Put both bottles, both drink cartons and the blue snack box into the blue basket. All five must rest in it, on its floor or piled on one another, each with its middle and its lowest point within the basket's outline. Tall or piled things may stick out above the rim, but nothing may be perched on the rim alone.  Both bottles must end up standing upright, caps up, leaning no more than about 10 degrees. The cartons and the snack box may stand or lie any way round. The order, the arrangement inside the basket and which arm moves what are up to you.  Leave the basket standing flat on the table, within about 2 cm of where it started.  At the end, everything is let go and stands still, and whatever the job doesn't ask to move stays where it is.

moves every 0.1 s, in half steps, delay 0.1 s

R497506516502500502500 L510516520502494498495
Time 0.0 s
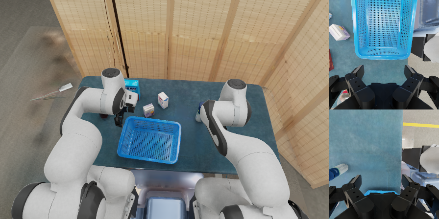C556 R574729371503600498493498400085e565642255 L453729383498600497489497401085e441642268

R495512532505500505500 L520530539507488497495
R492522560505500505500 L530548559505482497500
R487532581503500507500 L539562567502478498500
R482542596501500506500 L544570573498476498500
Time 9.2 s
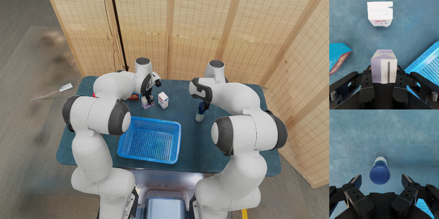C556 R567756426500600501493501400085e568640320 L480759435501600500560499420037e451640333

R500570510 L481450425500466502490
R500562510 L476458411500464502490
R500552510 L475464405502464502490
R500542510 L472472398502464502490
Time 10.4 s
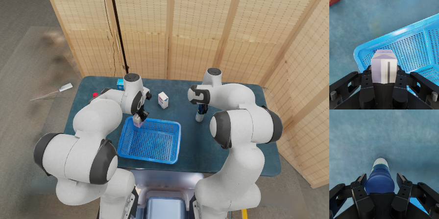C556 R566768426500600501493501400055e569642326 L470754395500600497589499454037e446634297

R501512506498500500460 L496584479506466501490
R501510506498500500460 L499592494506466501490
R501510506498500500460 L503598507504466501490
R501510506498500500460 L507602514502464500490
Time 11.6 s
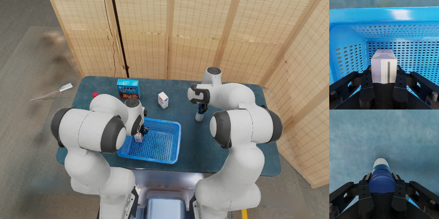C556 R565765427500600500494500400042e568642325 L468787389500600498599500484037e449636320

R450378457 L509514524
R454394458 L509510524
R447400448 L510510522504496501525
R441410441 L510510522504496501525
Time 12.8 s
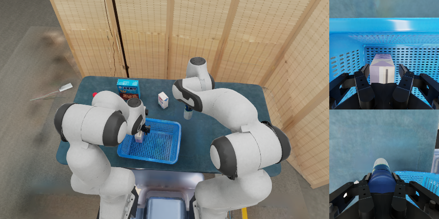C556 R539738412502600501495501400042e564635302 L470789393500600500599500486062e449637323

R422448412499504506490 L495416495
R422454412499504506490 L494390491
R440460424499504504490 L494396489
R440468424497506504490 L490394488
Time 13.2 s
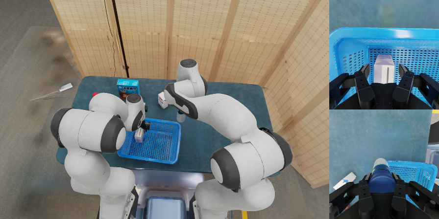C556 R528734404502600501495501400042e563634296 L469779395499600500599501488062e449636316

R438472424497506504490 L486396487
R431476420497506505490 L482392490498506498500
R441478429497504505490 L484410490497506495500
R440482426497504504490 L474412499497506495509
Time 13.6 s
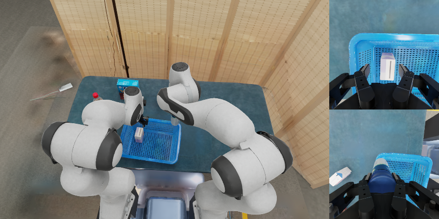C556 R519734398501600501495501400042e562634292 L466766397498600501599503488062e448634304

R438488424499504504490 L465416503497506495509
R433494421499504504490 L455414509497506495507
R443492429499504504490 L462426504497506495500
R441498430499506504490 L455430509497506495500
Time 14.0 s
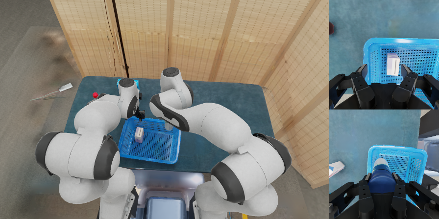C556 R510735390502600500495500400042e561634290 L460756400498600501599502488071e447634298

R439506432501506506490 L450432512497506495500
R433514431501506506490 L443430517496508497500
R427522430503504507490 L436430521496508497500
R426530432503504505490 L434430525496508497500
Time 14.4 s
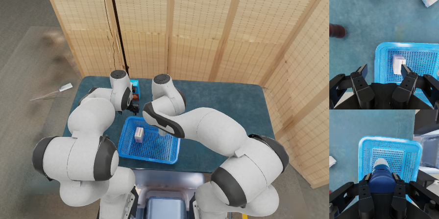C556 R501739383502600499495499400042e560634289 L452748405499600501599502489071e446634297

R426534433503504505490 L433434527496508497500
R425538437501506506490 L433440529496508497500
R425540439499506506490 L434446531496508497500
R426542442499506506490 L434452533495510497500
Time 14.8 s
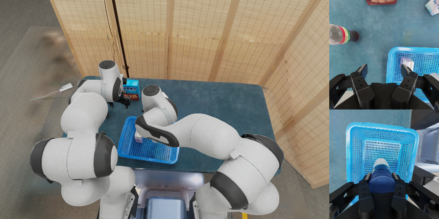C556 R491746374502600501495501400042e559635290 L440739411498600502599502490071e445634298

R448528456499506506490 L433462537495510497500
R467512473499506504490 L430468541495510497500
R487498485501506504490 L430472543495510497500
R493490492501504504490 L428480542493510494500
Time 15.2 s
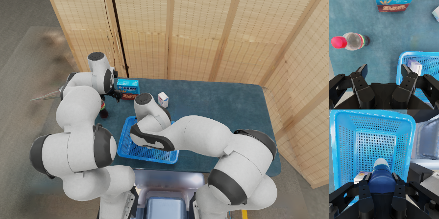C556 R485751370502600499495500400042e557635293 L428734418498600502599503490071e443634304

R495486495501504504490 L427486544493508494500
R495486493 L432490543495508495500
R497486493 L455492531495510495500
R497486493 L466492526495510495500
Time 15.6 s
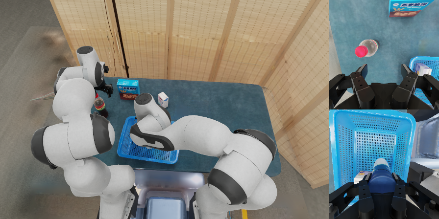C556 R484751370501600500494500400042e557635292 L416734425498600502599502490071e441635312

R499488494 L476490519495510495500
R503492495 L478488516495510495500
R505496495 L479486512497510495500
R507502495 L484486509497508495500
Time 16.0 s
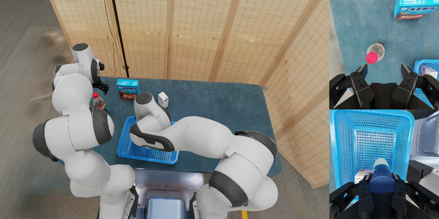C556 R484749370499600500493500400042e557635291 L411734429498600501599502489071e440636317

R507504497 L489486506497508495500
R505504497 L493488503497508495500
L496488501497510495500
L496488501495510495500
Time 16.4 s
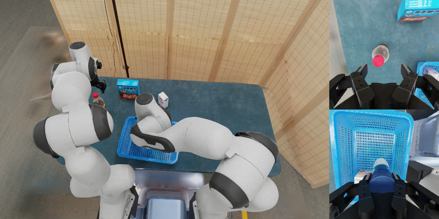C556 R484749369500600500493500400042e558635291 L407734432497600501599503490071e439636320

L496486499495510495500
L500486498497508495500
L505486495497508493500
L510486492497510493500
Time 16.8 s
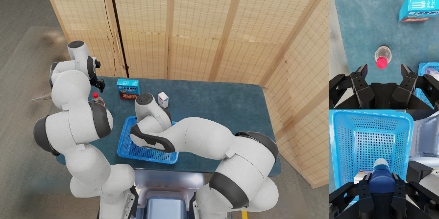C556 R484749369500600500493500400042e558635291 L406734433497600501599503490071e438637322

L510486490497510493500
L513486488497508493500
L513486488497508493500
L514486491499506494500
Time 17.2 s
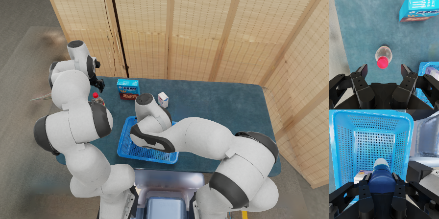C556 R484749369500600500493500400042e558635291 L405734432498600500599502488071e438637322

L514488493501504494500
L511492494
L508494493
L505496495
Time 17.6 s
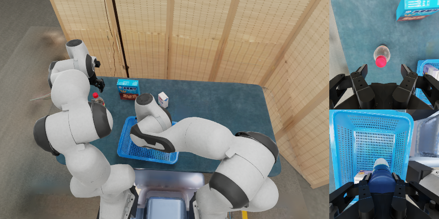C556 R484749369500600500493500400042e558635291 L406732432500600500599500486071e438637321

L505500495
L505502495
L503504496
L501504496
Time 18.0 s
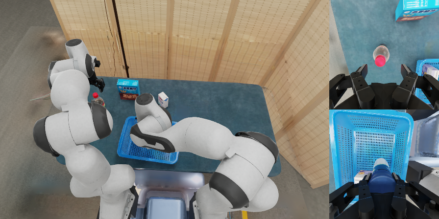C556 R484749369500600500493500400042e558635291 L407732432500600500599500485071e438636321

hold
hold
hold
hold
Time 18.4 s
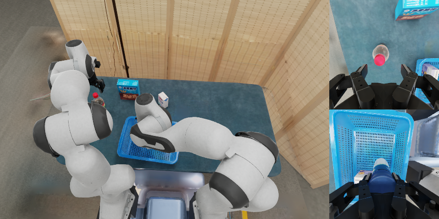C556 R484749369500600500493500400042e558635291 L407732431501600500599499486071e438636320

hold
hold
L499502504
L499502504
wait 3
R498516502 L488518508
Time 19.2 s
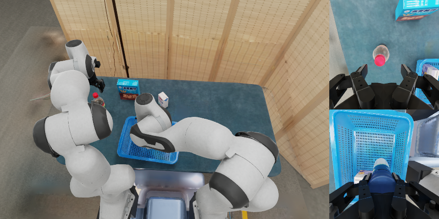C556 R484749369500600500493500400042e558635291 L407732432500600500599500486071e438636321

R497530504 L477536514
R497560505 L477564514
R494588507 L479588512
R494594509 L486586509
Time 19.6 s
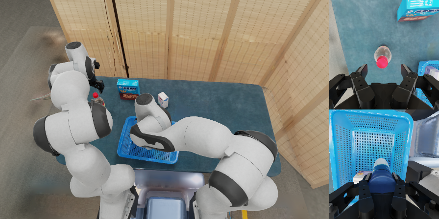C556 R484753368500600498493498400042e557635294 L405738432500600501599500487071e438637323

R496590511 L492574509
R498570512 L492550509
R497552514506502499490 L494530509
R497536514508502500490 L494516507498504500460
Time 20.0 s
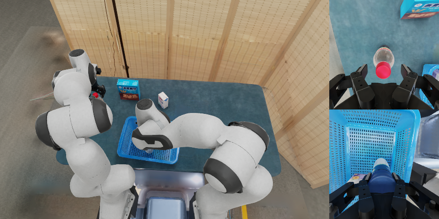C556 R484763368500600497494497400042e555636300 L404747433500600500599500488071e437638327

R499526514508502500490 L494508507498504500460
R505518507508502502490 L494506507498504500460
R510514502508502502490 L494506507498504500460
R510512502508502502530 L494506507498504500460
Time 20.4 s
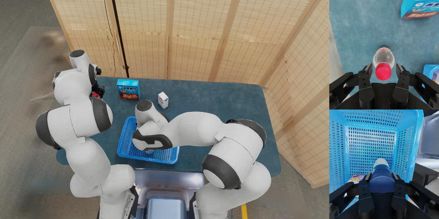C556 R484764368500600497494497400042e554636302 L404748433500600500599500488042e437638327

R510512502508502502530 L494506507498504500460
R507510504508502502530 L494504507500504500467
R507508504508502502523 L494504507500502500471
R507510504508502502515 L495504505500502500471
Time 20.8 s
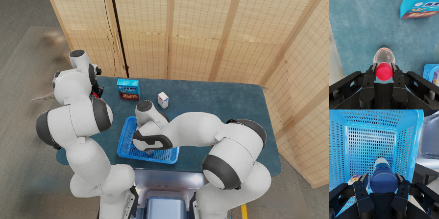C556 R484765368500600497494497400066e554636302 L404748433500600500599500486029e437638328

R508510502508502502506 L495504503498500500471
R508510500506502499500 L497504504
R508508500 L498504502
R506504501 L500504500
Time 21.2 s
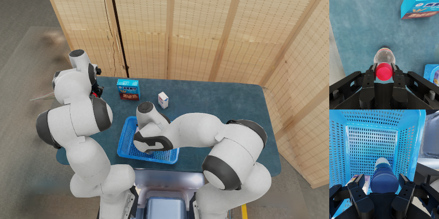C556 R484766368500600499493499400072e554636302 L403748434500600500599500486029e437639328

R504502503 L500504498
L502504498
L503504496
L503504496
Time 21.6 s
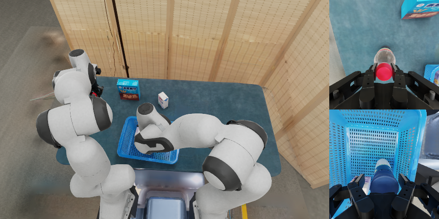C556 R485766369500600501493501400072e554636301 L403748434500600500599500486029e437639329

R498484500500500500511 L503494496
R498468500500500500511 L503484495
R498442500500500500508 L506466493
R498420498 L508448491
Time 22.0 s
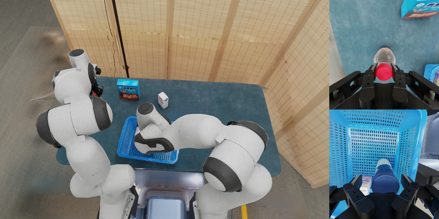C556 R485764370500600503493503400083e555636299 L403748433500600499599500486029e437639328

R504386511494506501500 L526406475
R505360524492510500500 L541364460
R511386547491514502500 L552350447506500501490
R506426538491510502500 L542372454507498504490
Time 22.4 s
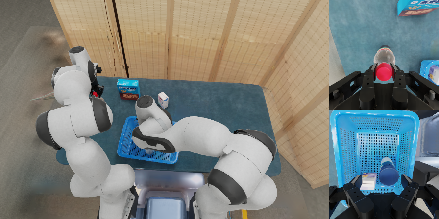C556 R486747374501600505487505401082e557635292 L407740431502600496599498484029e438637324

R507466544489512504500 L544388446507496504490
R508492551487514503500 L546406438507496504490
R503500546485514501500 L541426441505496505490
R504510560485518501500 L546424434505496505490
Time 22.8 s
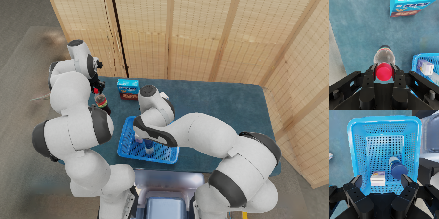C556 R489743382500600506480506402082e558635292 L413728426502600498599497483029e440635314

R503520572487520501500 L552420429505494505490
R507528585488522500500 L557414424505494505490
R507534595490524500500 L560410419507494506490
R506538599490526500500 L563412415507494508490
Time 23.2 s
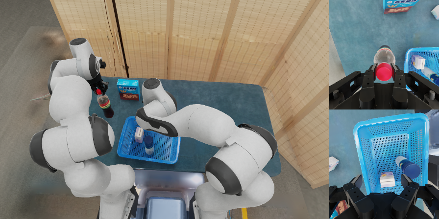C556 R493745392501600504469504405082e557636301 L420721419503600497599497484029e442634305

R501540602491526502500 L561414413507496506490
R501540604491526502500 L562420411507496506490
R500540606493526503500 L562424411507494506490
R500542606493526503500 L562428411507494506490
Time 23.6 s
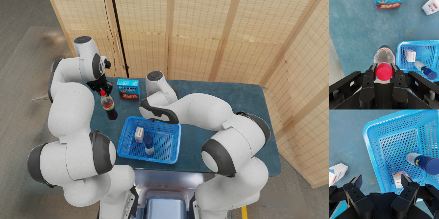C556 R496749405501600503457503410082e556638313 L429713409502600496599498483029e445635293

R502542607493526503500 L564434409507494504490
R502544609493526503500 L566438410507494504490
R504544609493524503500 L568442410508494502490
R504544609494524501500 L568448408510494502490
